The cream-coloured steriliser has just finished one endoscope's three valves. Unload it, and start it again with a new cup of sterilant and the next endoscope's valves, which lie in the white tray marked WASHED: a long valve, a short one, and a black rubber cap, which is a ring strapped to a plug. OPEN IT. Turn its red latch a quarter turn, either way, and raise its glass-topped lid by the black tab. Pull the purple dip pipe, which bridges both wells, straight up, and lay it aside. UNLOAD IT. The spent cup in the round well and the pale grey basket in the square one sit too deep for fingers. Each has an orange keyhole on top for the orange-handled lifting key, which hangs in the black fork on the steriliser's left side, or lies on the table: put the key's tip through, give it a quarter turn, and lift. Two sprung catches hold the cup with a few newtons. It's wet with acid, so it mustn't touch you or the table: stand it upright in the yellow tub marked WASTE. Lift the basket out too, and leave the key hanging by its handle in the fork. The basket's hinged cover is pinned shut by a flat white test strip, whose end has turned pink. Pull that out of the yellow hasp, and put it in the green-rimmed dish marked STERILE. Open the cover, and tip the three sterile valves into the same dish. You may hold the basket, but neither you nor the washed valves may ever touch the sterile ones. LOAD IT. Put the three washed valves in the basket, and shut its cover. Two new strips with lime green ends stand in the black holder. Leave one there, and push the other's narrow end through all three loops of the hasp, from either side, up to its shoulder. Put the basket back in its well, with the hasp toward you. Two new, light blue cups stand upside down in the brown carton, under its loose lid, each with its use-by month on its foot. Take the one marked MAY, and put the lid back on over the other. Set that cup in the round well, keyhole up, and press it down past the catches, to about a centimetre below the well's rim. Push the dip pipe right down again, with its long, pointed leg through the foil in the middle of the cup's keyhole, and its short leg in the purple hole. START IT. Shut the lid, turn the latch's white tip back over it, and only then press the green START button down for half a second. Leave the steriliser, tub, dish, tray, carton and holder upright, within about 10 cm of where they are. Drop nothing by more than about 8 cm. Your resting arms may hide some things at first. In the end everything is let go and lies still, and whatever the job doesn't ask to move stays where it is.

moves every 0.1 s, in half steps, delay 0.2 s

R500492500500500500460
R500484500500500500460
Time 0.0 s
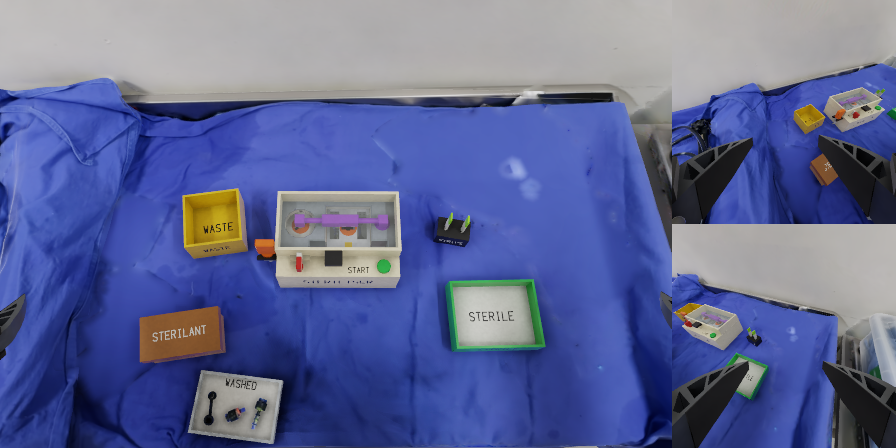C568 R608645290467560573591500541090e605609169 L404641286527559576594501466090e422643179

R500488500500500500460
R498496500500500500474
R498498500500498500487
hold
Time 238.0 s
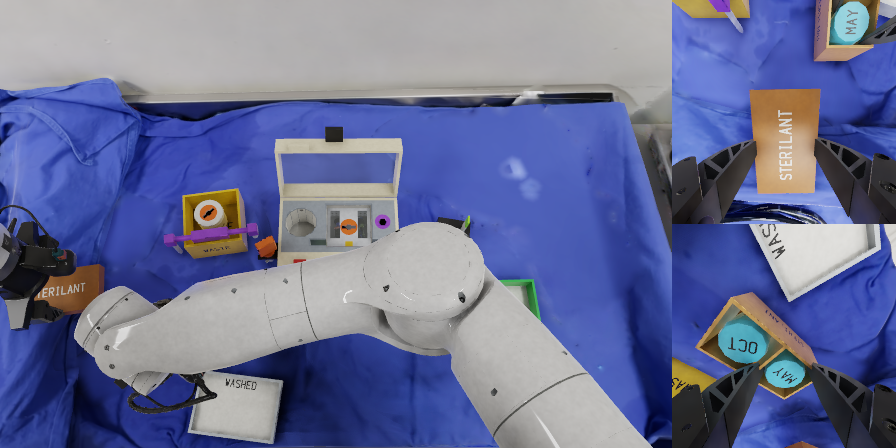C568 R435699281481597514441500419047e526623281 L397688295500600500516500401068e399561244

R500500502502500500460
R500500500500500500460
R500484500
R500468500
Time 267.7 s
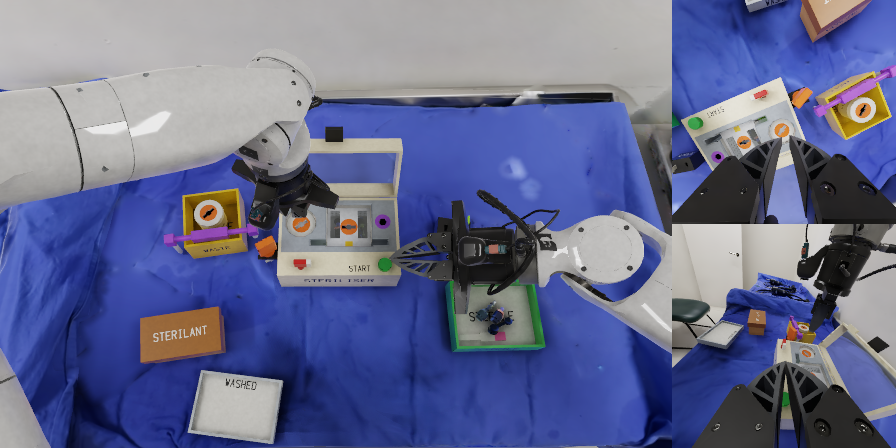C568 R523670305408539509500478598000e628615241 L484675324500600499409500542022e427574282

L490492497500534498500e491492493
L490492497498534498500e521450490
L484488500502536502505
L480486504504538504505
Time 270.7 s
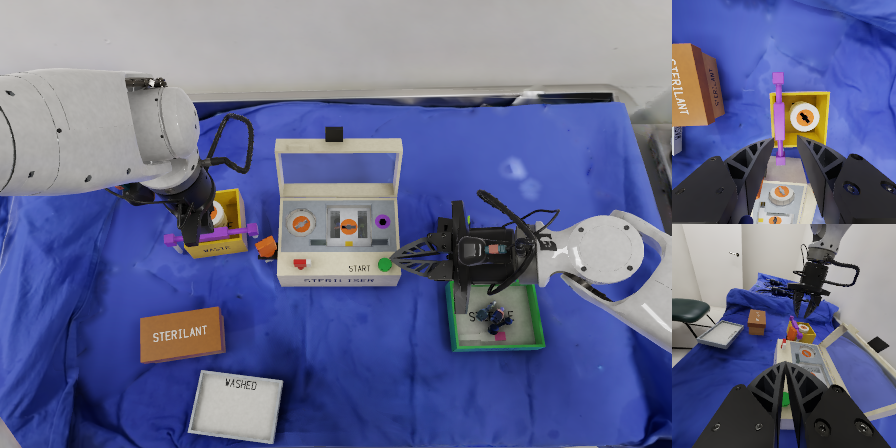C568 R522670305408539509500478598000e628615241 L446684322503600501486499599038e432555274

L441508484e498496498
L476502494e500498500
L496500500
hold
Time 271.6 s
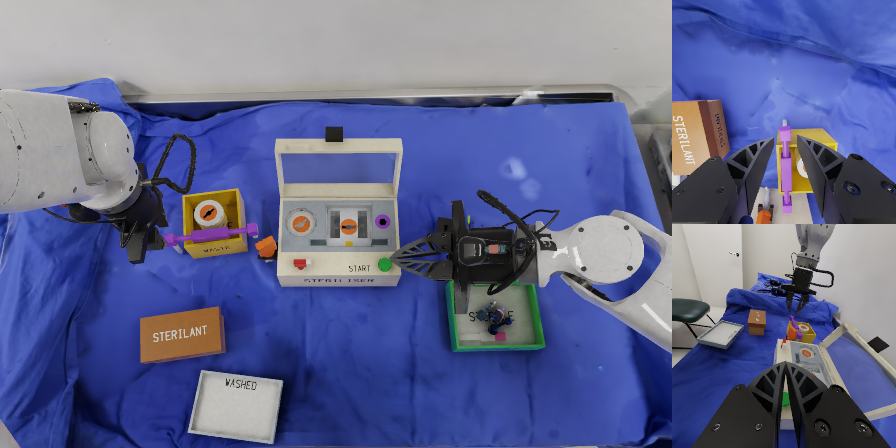C568 R522670305408539509500478598000e628615241 L433688319501600501485499599032e432556274

L506520499
L502526500
L504524500
L504520500
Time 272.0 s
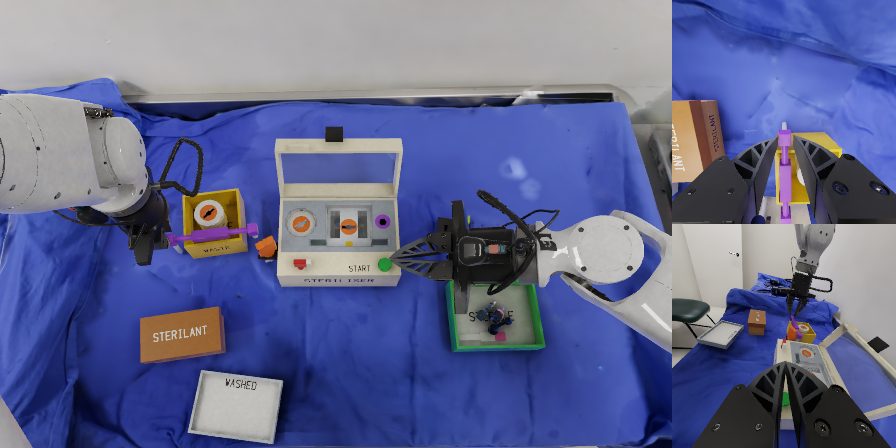C568 R522670305408539509500478598000e628615241 L433692319500600501485499599029e433558276

L504518500
L502516500
L502512500
L502506502500500500472
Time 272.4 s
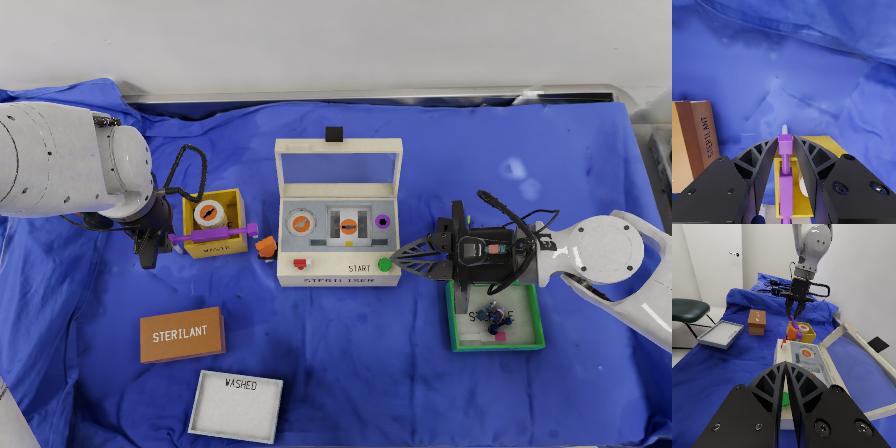C568 R522670305408539509500478598000e628615241 L433695319500600500485500599029e433560278

L504502500500500500472
L504500502500500500486
L504500502500500500486
L502500500500500500486
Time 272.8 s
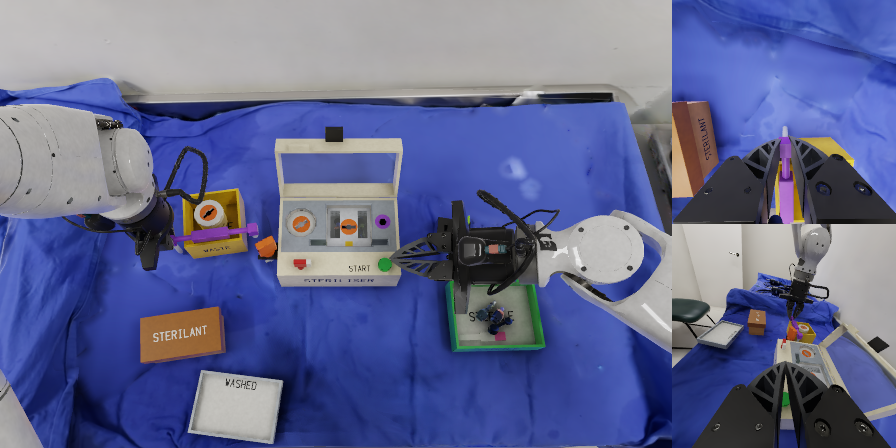C568 R522670305408539509500478598000e628615241 L433696319500600500485500599016e433561278

L502486500
L500470500
L500452502
L498444502
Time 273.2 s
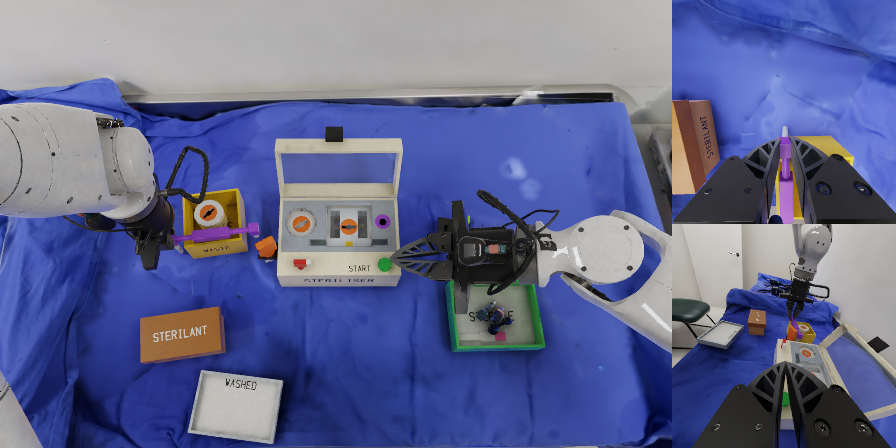C568 R522670305408539509500478598000e628615241 L434694319500600500485500599016e433559277

L498432504
L498422504
L498434504
L498450504
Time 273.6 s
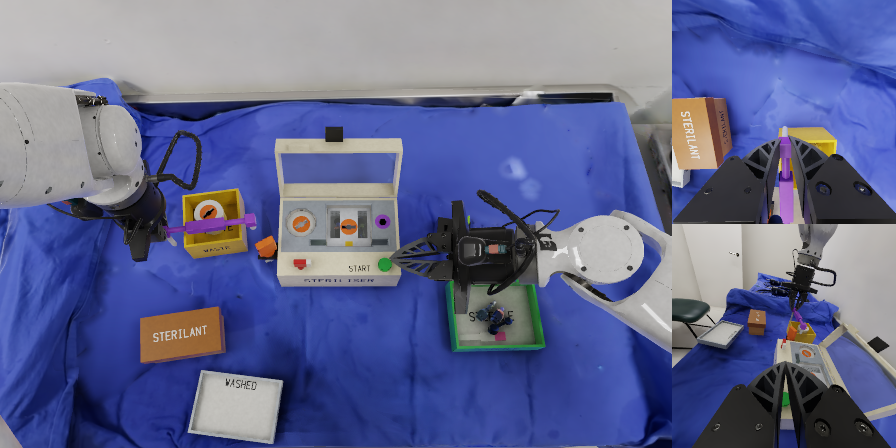C568 R522670305408539509500478598000e628615241 L434681319500600499485501599016e434552272

L498474500
L498490502
hold
hold
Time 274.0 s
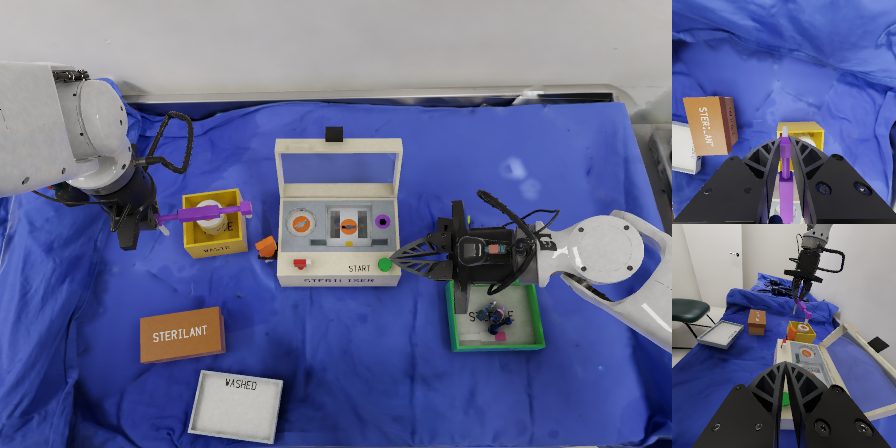C568 R522670305408539509500478598000e628615241 L434675319500600500485499599016e435548268

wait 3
L517498512e510500505
L567494539504506504490e540504522
L637494563505514507490e577510538
L699502557504518502490e602520546
L729514526498520498490e608530543
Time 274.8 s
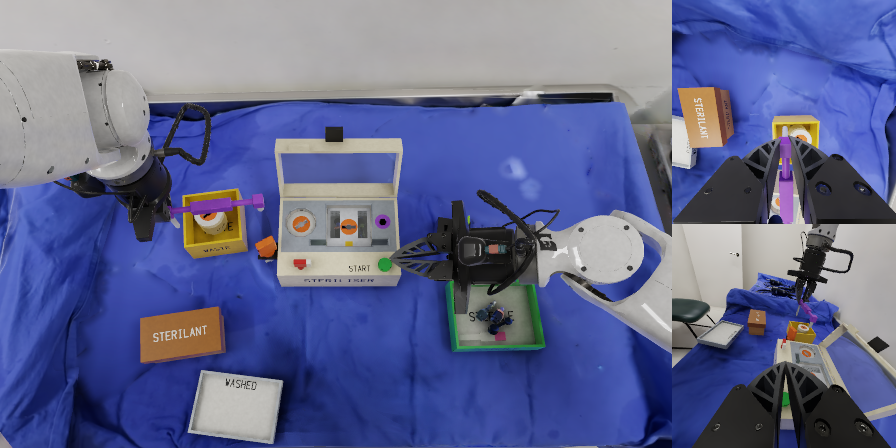C568 R522670305408539509500478598000e628615241 L446673326497600502488497599016e442549271

L712520492494518497490e595532533
L645518480494512497490e562524520
L562510486496506498490e527512509
L512504497
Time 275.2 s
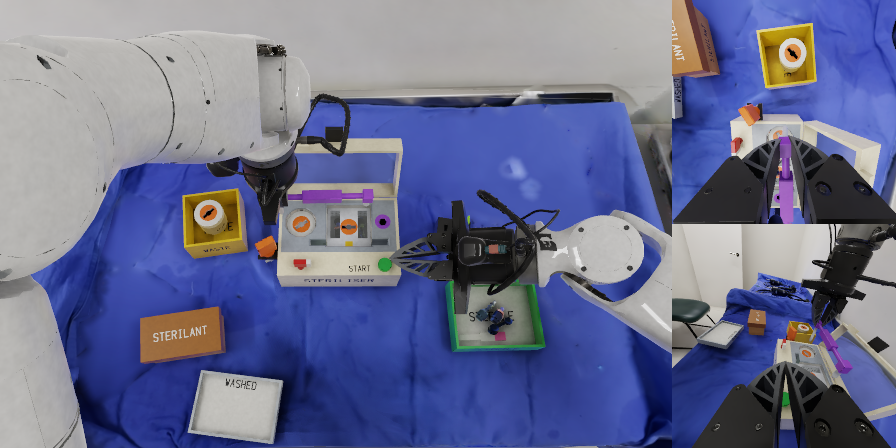C568 R522670305408539509500478598000e628615241 L486676328498600500498500600016e458553278

hold
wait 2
L500510502
L498518502498502500490
L498524500
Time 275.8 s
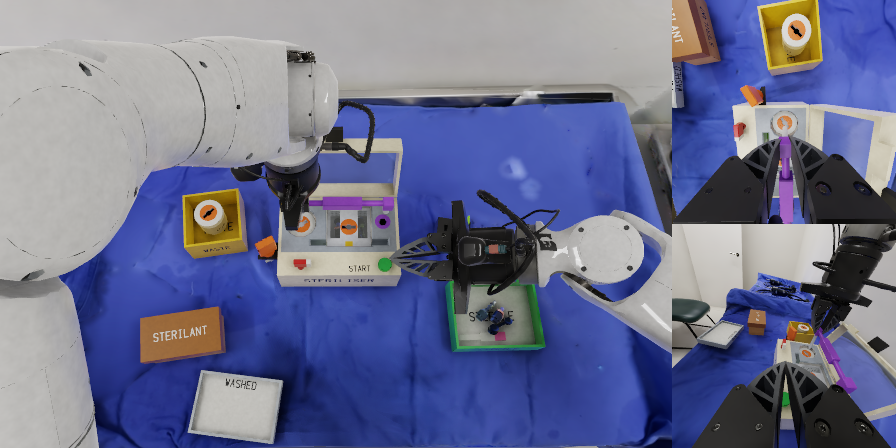C568 R522670305408539509500478598000e628615241 L487677327499600500499500600016e461554279

L498526500498502500490
L498518500
L498516502
L500518502
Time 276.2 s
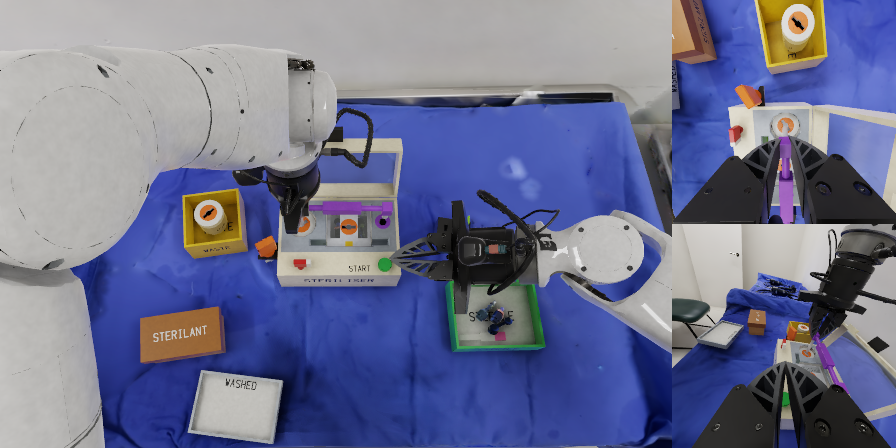C568 R522670305408539509500478598000e628615241 L487681327499600498500502600016e461557281

L500520502
L500518502
L500518500
L498518500
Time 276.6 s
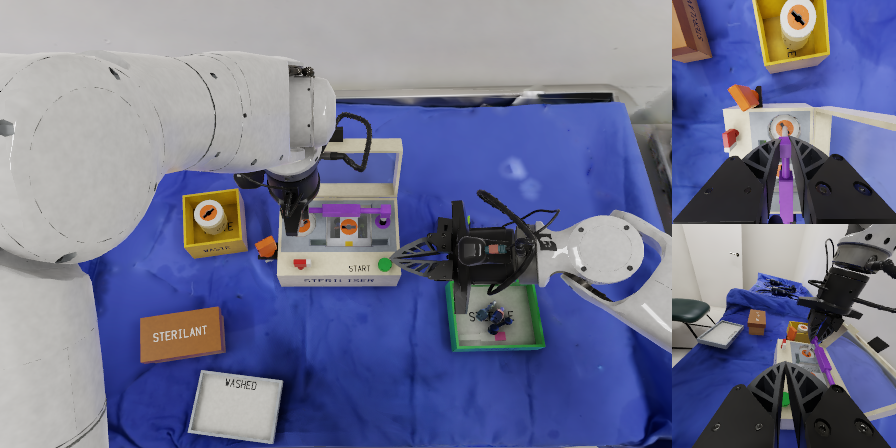C568 R522670305408539509500478598000e628615241 L487684327499600498500502600016e461559282

L498516500
L500510500
L500508500
L500510500
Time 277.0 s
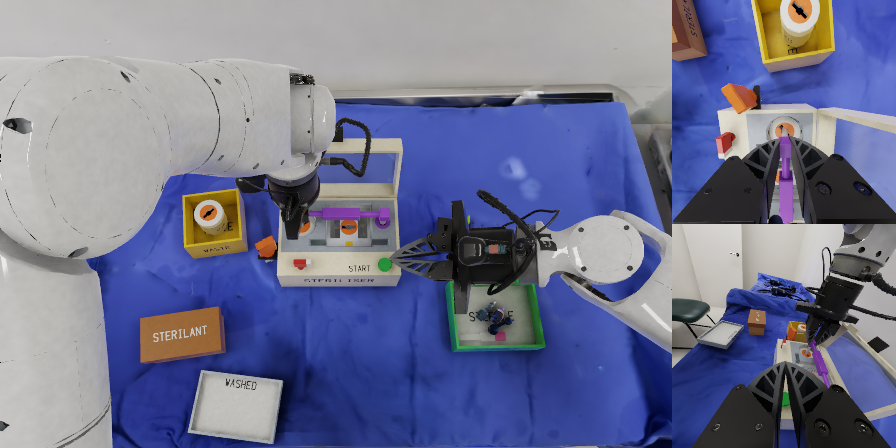C568 R522670305408539509500478598000e628615241 L487687327499600498500502600016e461561283

L500510500
L500510500
L500510500
L500508500
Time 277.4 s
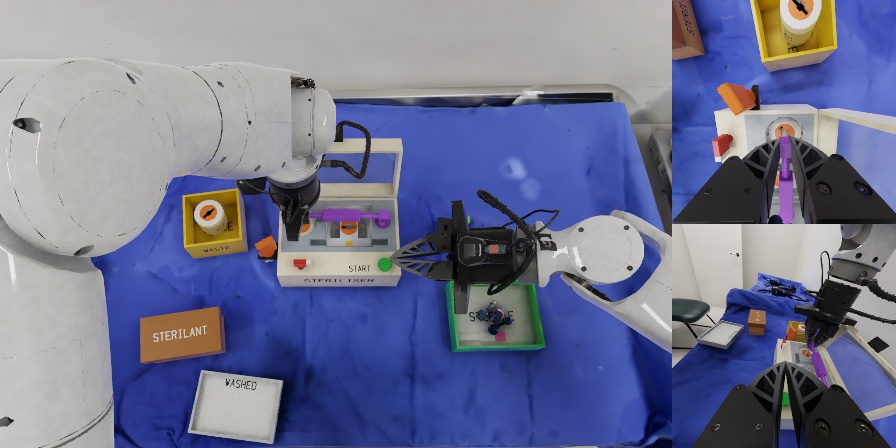C568 R522670305408539509500478598000e628615241 L487689327499600498500502600016e462562284

L500508500
L500506500
L500506500
L500506500
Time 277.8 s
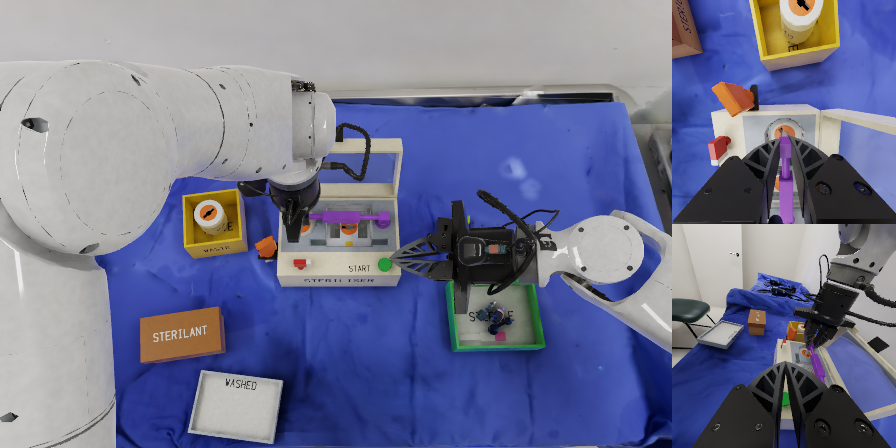C568 R522670305408539509500478598000e628615241 L487690327499600498499502600016e462563284

L500506500
L500506500
L500508500
L500508500
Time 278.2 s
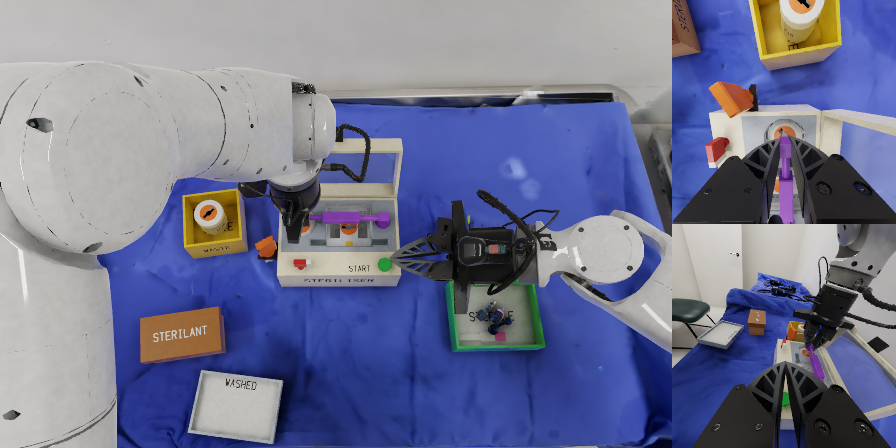C568 R522670305408539509500478598000e628615241 L487691327499600498499502600016e462564284

L500508500
L500506500
L500506500
L500506500
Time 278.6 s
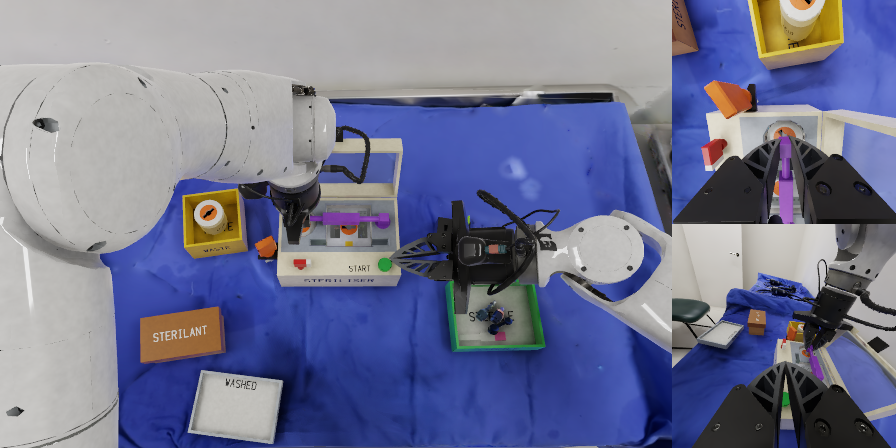C568 R522670305408539509500478598000e628615241 L487692327499600498499502600016e462564285

L500504500
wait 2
L500502500500500500514
L500502500500500500512
L500502500500500500509
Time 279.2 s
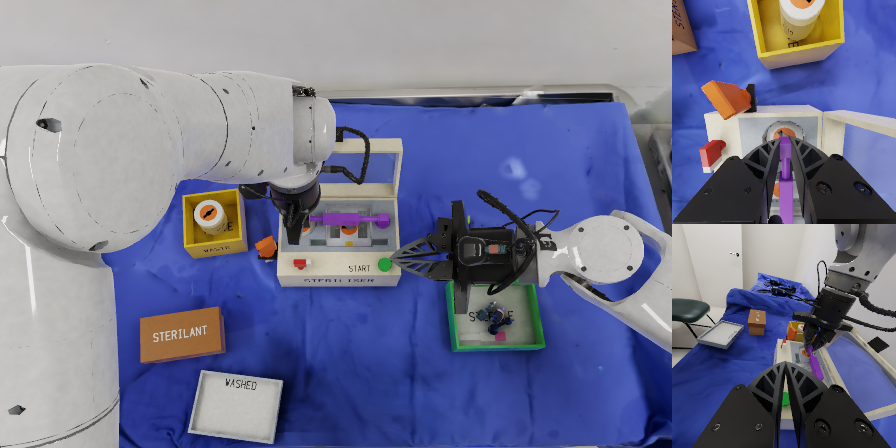C568 R522670305408539509500478598000e628615241 L487692327499600498499502600017e462565285

hold
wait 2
L500490500
L500480500
L500460498
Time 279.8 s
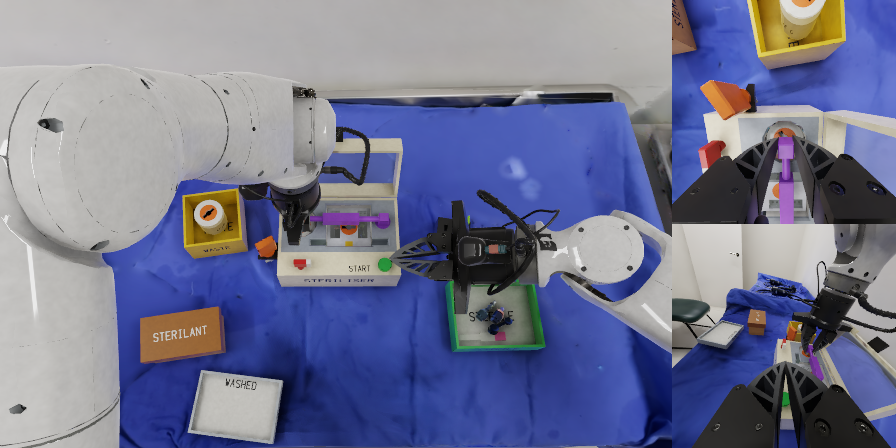C568 R522670305408539509500478598000e628615241 L487692328499600498500502600026e462564284

L500448498
L497442490500500500483
L492444479500500500483
L492456479500500498482
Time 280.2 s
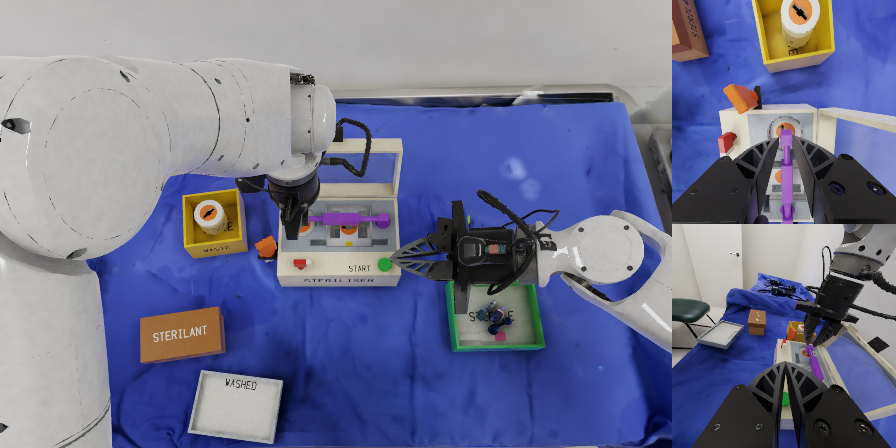C568 R522670305408539509500478598000e628615241 L486684326499600498500502600019e461559281

L495468485500500498490
L499484492
L502492496
L502498496
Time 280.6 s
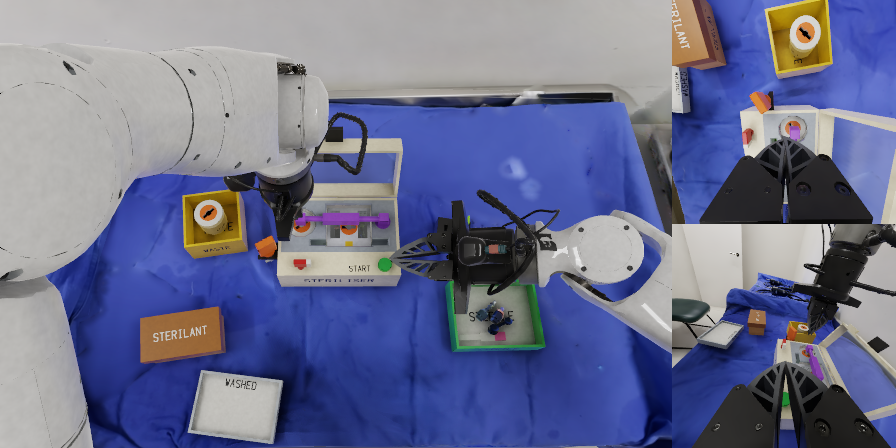C568 R522670305408539509500478598000e628615241 L485677324499600498500502600000e459553278

L502498496
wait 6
L500502498500496498500e496500500
L505506490497490490500e482502500
L512510481496480480500e464504503
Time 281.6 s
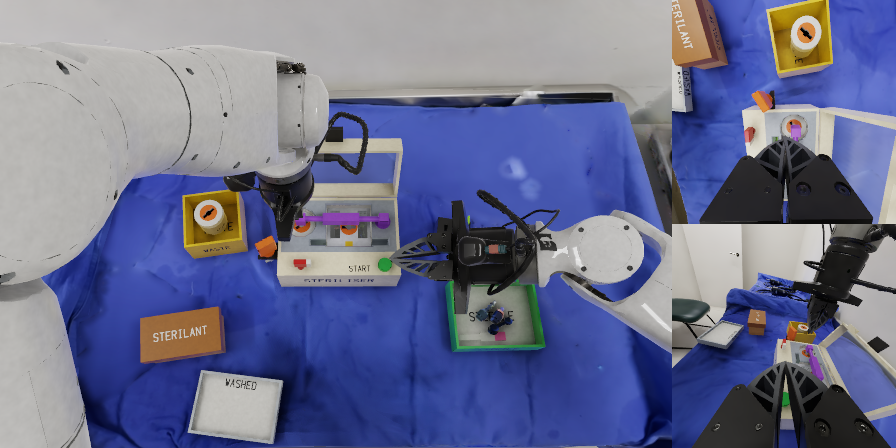C568 R522670305408539509500478598000e628615241 L486677323500600498499502600000e457553277

L517516473493468469500e444506501
L521516470492460461500e430510499
L521512474492450455500e416514496
L518506478490438453500e407520489
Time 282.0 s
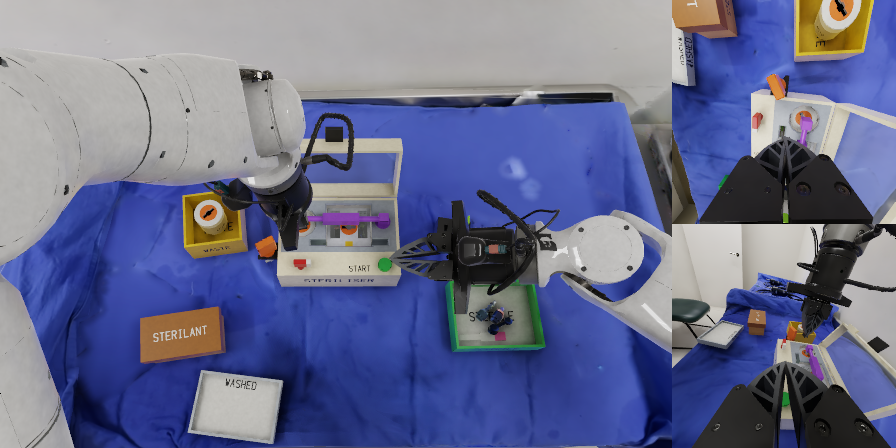C568 R522670305408539509500478598000e628615241 L490679319522598496480508598000e448554277

L511500485488430455500e401526484
L503498492486424456500e400532478
L490500495484420460500e400536470
L475506494481418464500e405540465
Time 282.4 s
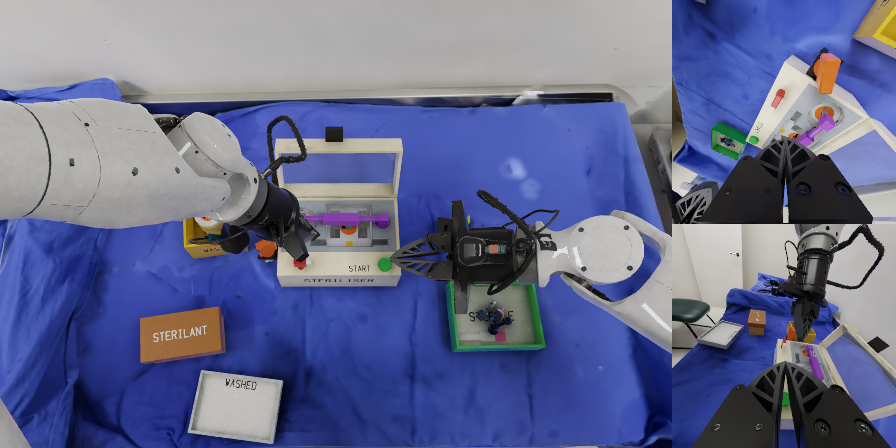C568 R522670305408539509500478598000e628615241 L494678316552585509442527577000e429558274

L465512489477420470500e411542459
L458520478472424475500e420544456
L459522472472432481500e430542457
L461526464471440485500e444538458
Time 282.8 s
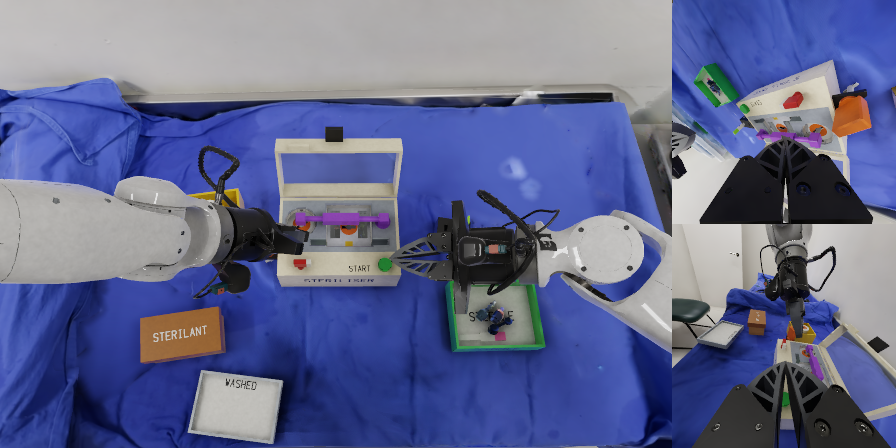C568 R522670305408539509500478598000e628615241 L488680315559575531419552529000e412566267

L467524465475452488500e455532464
L475522465479466492500e468524473
L484514478486480497500e482516482
L493508489494492499500e493506493
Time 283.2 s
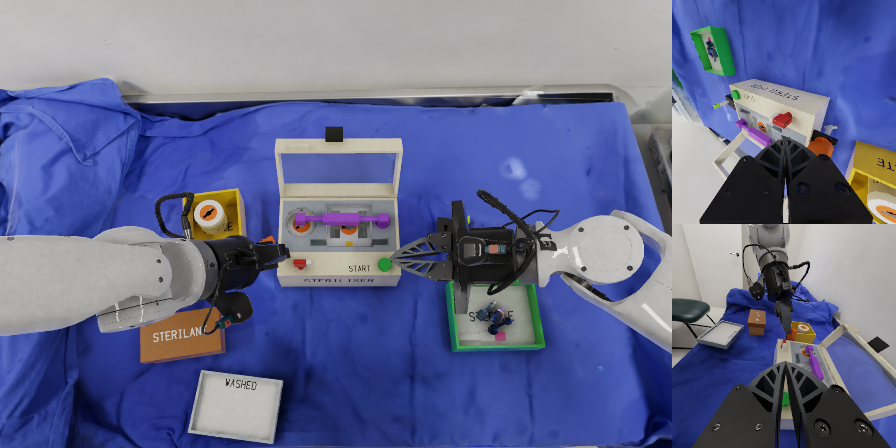C568 R522670305408539509500478598000e628615241 L482684309553576538421560490000e403572260

L496504496
L498504496
L498504496
L496504498
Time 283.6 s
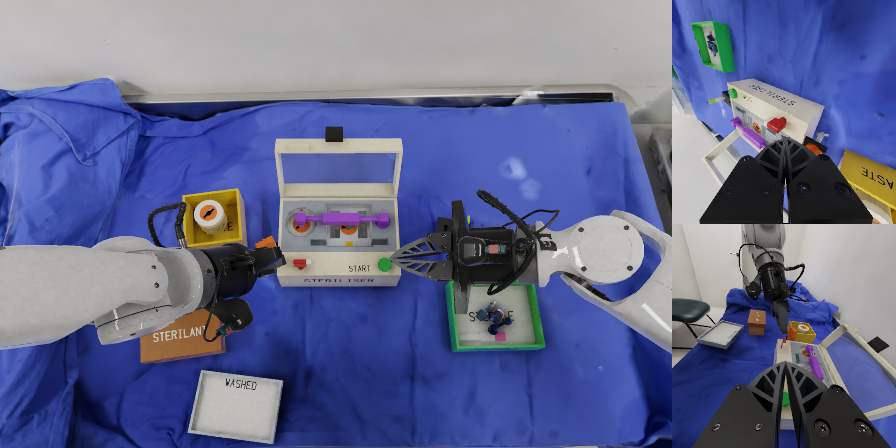C568 R522670305408539509500478598000e628615241 L481684308552577538422560486000e401573258

L496504498
L496504498
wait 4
L500506500
L500512500
L502512502
L504506502
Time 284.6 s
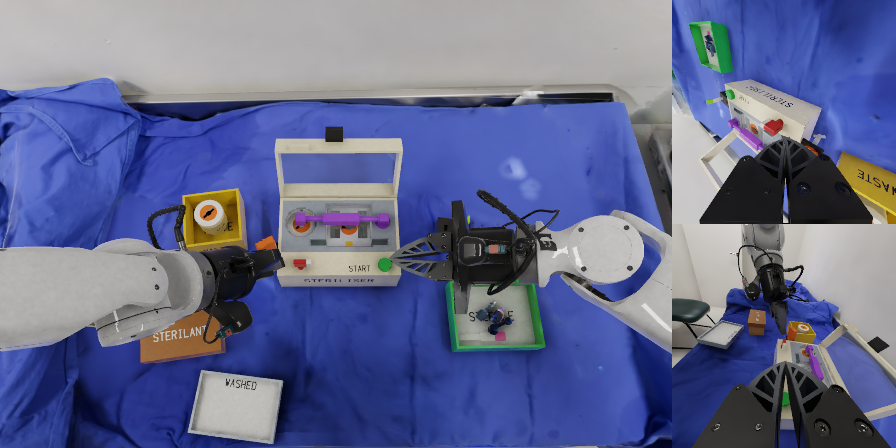C568 R522670305408539509500478598000e628615241 L481686307552577537421560485000e401574259

L504506502
L504506502
L502506502
L504506502
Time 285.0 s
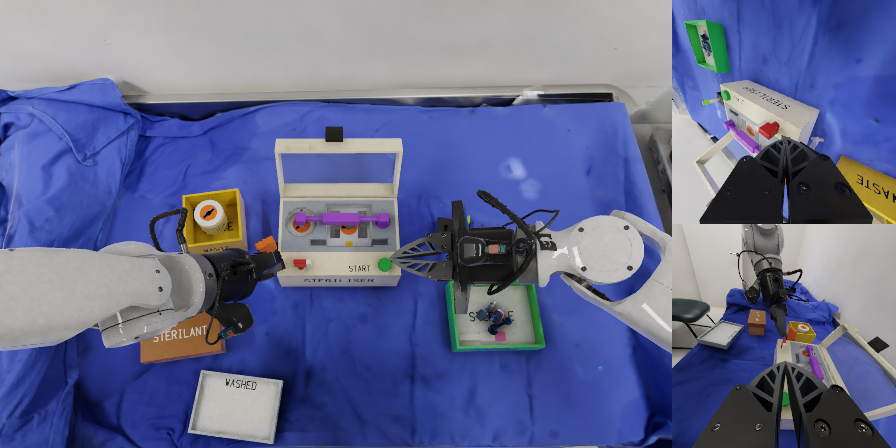C568 R522670305408539509500478598000e628615241 L481688307552577537421560485000e402575260

L504506504
L504504502
L502502504
L504502504
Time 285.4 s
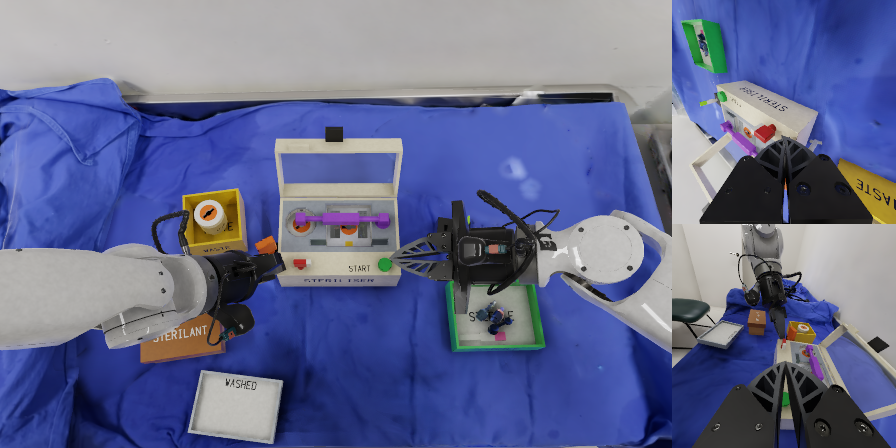C568 R522670305408539509500478598000e628615241 L481690307552577537421560485000e402576261

L504502502
L504502502
L504502502
L504502504
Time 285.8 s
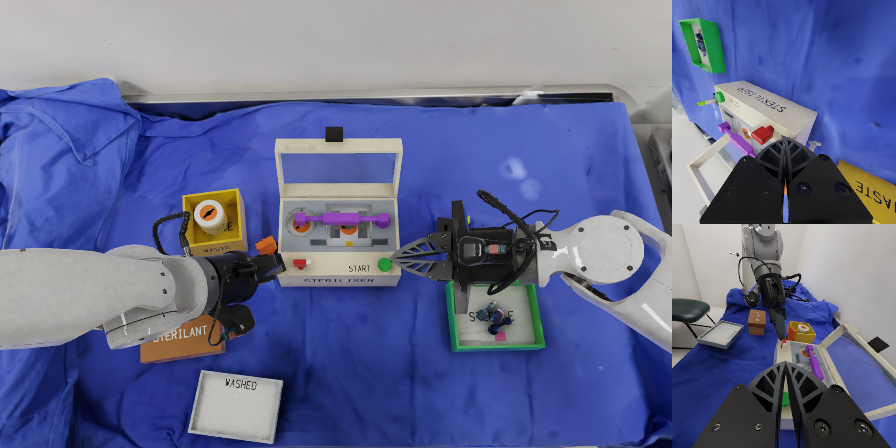C568 R522670305408539509500478598000e628615241 L481691307552577537421560485000e402576262

L504502502
L502502504
L502504502
L502506502
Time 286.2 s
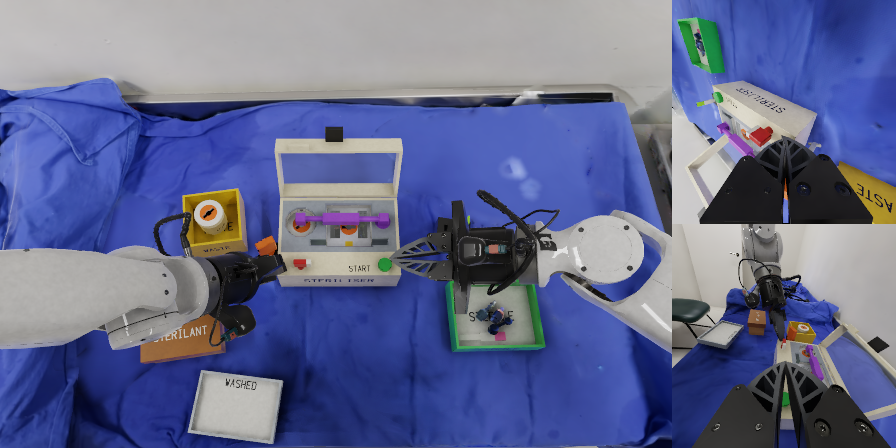C568 R522670305408539509500478598000e628615241 L481691308552577537422560485000e403577263

L500506500
L498506498
L496506498
L496506498
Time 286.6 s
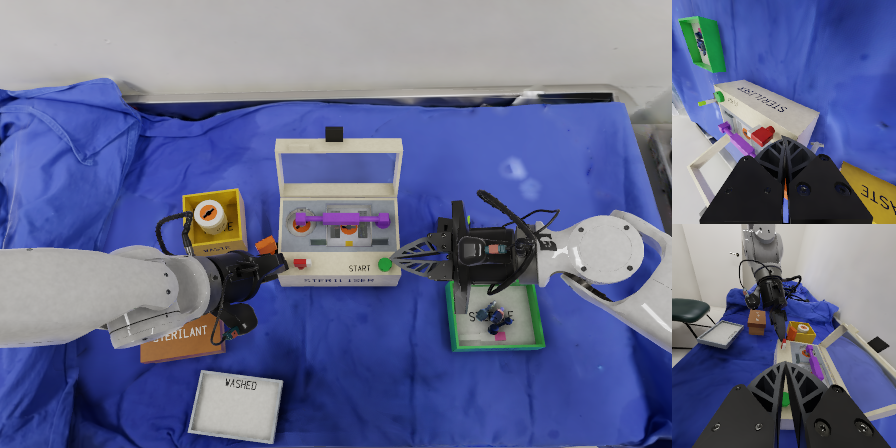C568 R523669305408539509500478598000e627615243 L482691308552576538422561486000e403577263

L496506498
L496506498
L496506498
L496506498
L496506498
R501500510e497504506 L496506498
R499500534498502496500e490510521 L496506498
R491496567495502493500e480518544 L496506498
R483484591493502491500e469522569 L496506498
R474470608493502489500e458514586 L496506498
R465450613491502489500e448500597 L496506498
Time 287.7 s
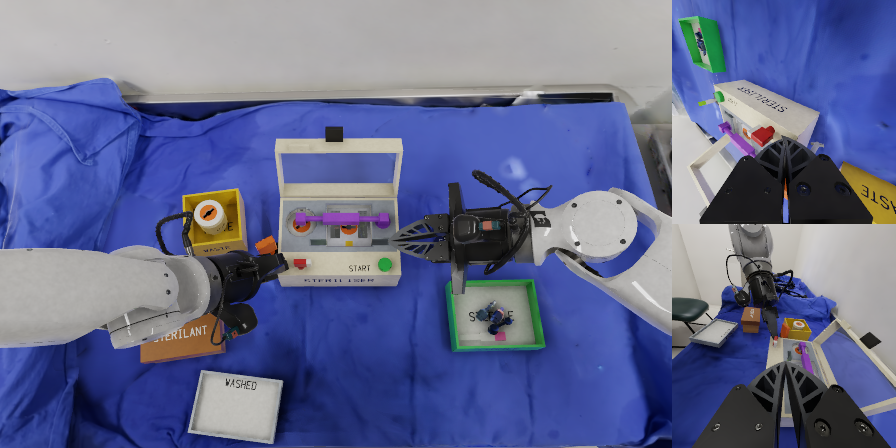C568 R521669316410544508500483598000e623617250 L482691308552576538422561486000e403577263

R457430608487500489500e440482603 L496506498
R453414596487498489500e434466600 L496506498
R450406580491498489500e435452588 L496506498
R454410560493498489500e441446571 L496506498
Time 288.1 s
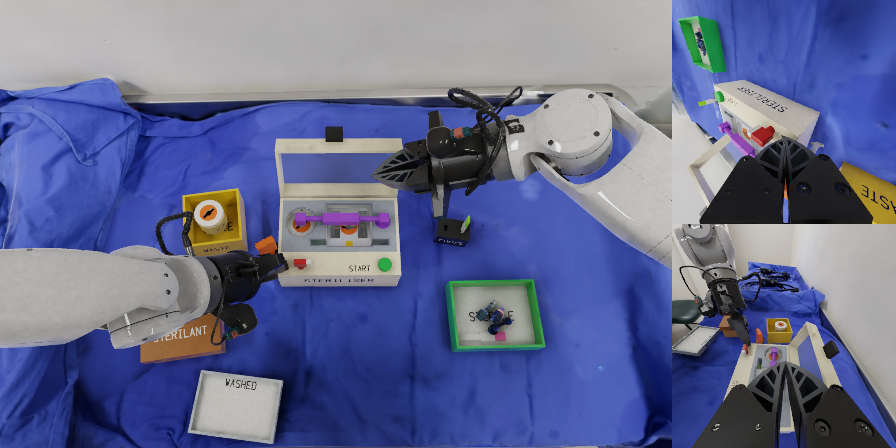C568 R514656337415552504499492600000e613614268 L482691308552576538422561486000e403577263

R464426541493498491500e451452552 L496506498
R478452524497500494500e469470529 L496506498
R493482511e487488511 L496506498
R500498504 L496506498
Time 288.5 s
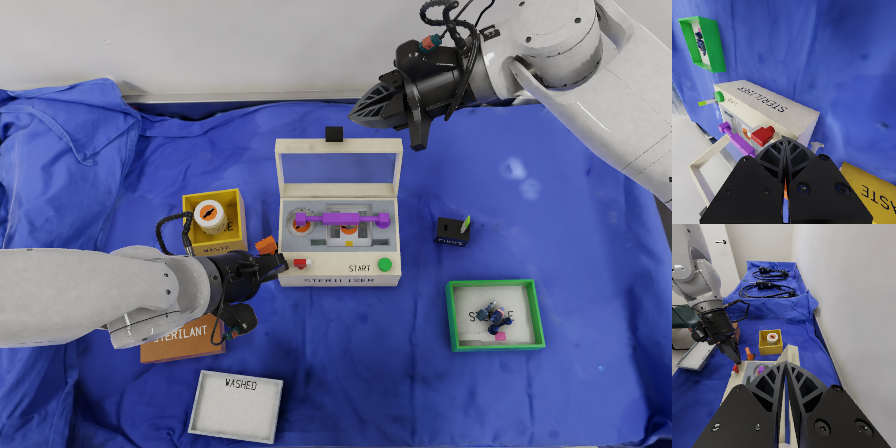C568 R507641346418557500498497600000e604607280 L482691308552576538422561486000e403577263

R500500502 L496506498
L496506498
L496506498
L496506498
L496506498
L496506498
L496506498
R497506506e493502505 L496506498
R492524519496500500500e478504516 L496506498
R485548535494500495500e457506528 L496506498
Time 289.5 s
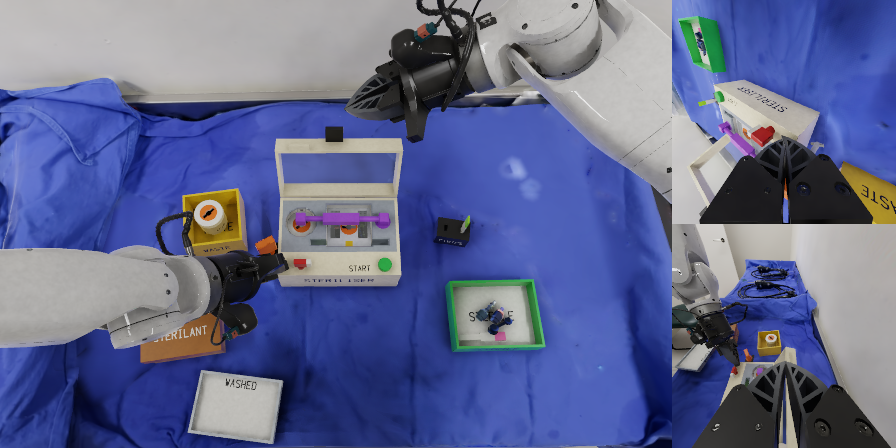C568 R506641347418558501499497600000e601606282 L482691308552576538422561486000e403577263

R479568548495502491500e440508534 L496506498
R477576552497500490500e430508537 L496506498
R479578548499500490500e426506533 L496506498
R484568541499500488500e431504528 L496506498
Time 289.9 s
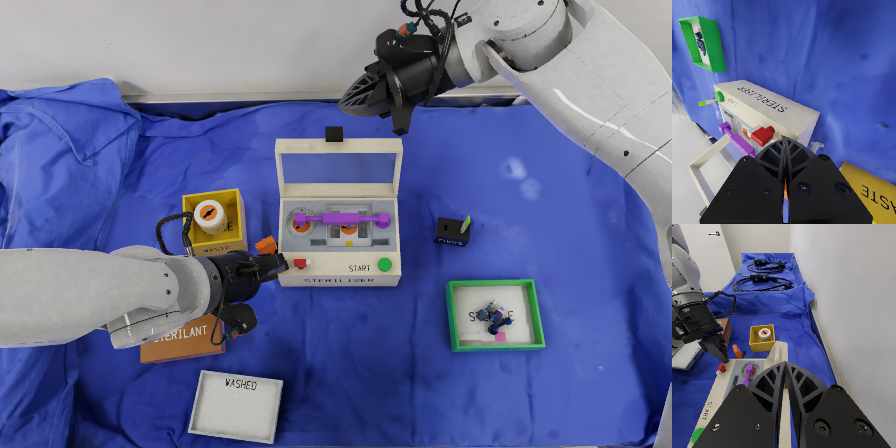C568 R503653356421562499499500600000e591607287 L482691308552576538422561486000e403577263

R489552531501500488500e442504519 L496506498
R492530521503500494500e465502511 L496506498
R497512508e485500505 L496506498
L496506498
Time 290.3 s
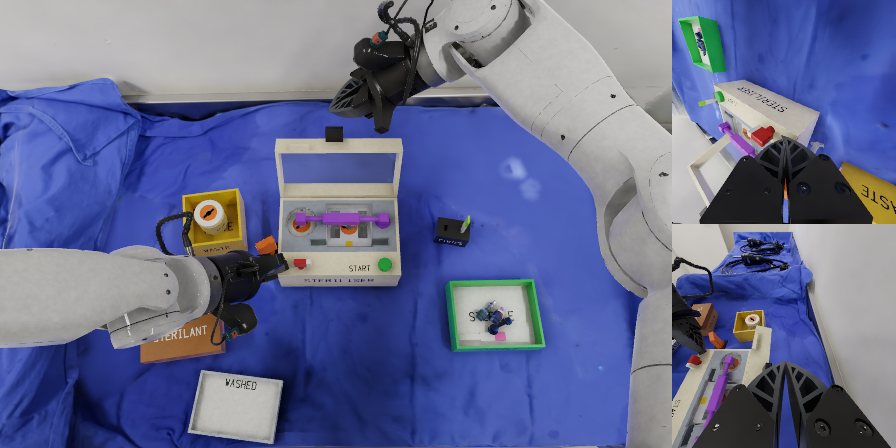C568 R500664362426567499498499600000e581608291 L482691308552576538422561486000e403577263

L496506498
L496506498
L496506498
L496506498
L496506498
L496506498
L496506498
R500512498 L496506498
R501524494 L496506498
R501524494 L496506498
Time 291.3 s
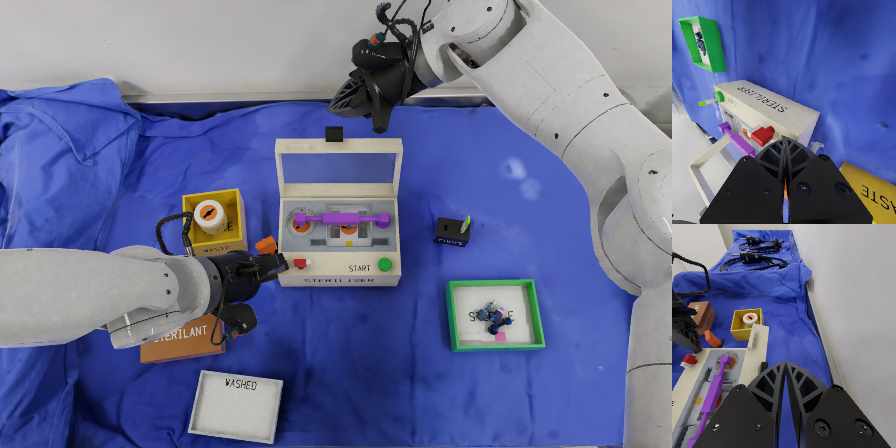C568 R500664363426567500499499600000e579608292 L482691308553576538422561486000e403577263

R501522492 L496506498
R499524494 L496506498
R501522492 L496506498
R501516494 L496506498
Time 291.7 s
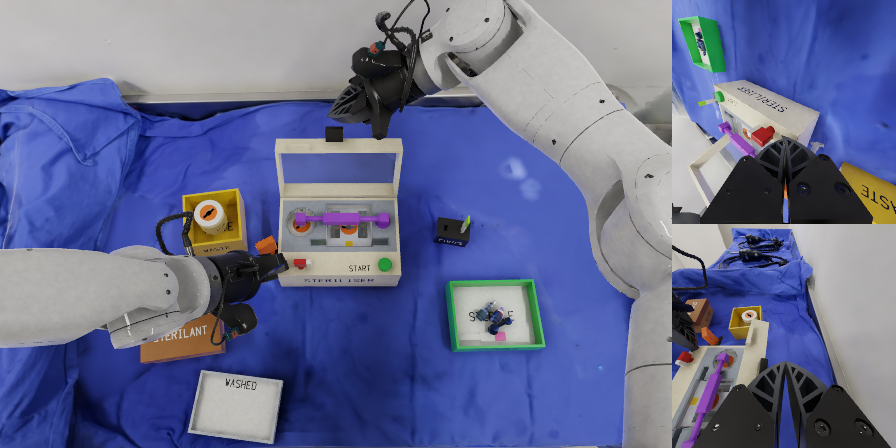C568 R500669362425567500499499600000e580609291 L482691308553576538422561486000e403577263

R500498484502498498500 L496506498
R501488470504498498500 L496506498
R501482466506498501500 L496506498
R501486468506500501500 L496506498
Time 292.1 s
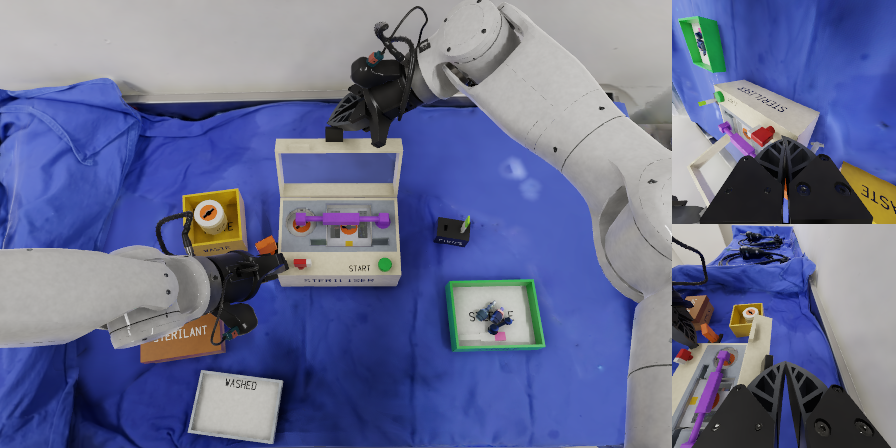C568 R500669359426567501498497600000e584610290 L482691308553576538422561486000e403577263

R497488466506498501500 L496506498
R497490466504498500500 L496506498
R499490466504498498500 L496506498
R499490464504498498500 L496506498
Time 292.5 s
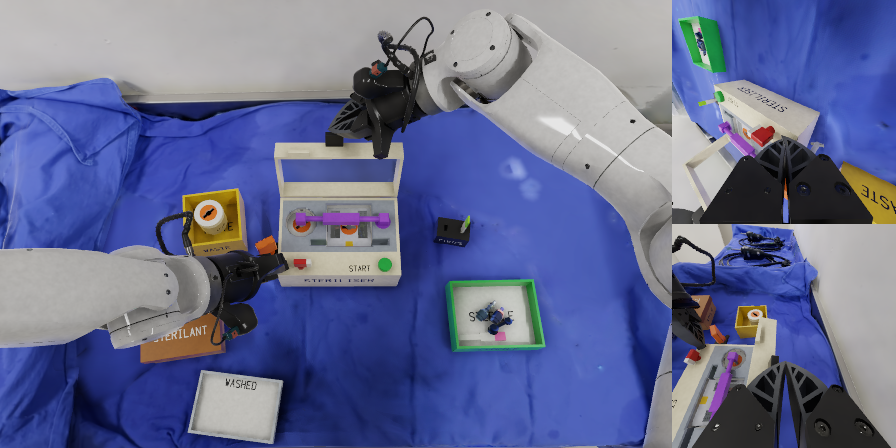C568 R501666353426567505499492600000e593608286 L482691308553576538422561486000e403577263

R497494464504498500500 L496506498
R497496466506498501500 L496506498
R497498464506498501500 L496506498
R498500462504498500500 L496506498
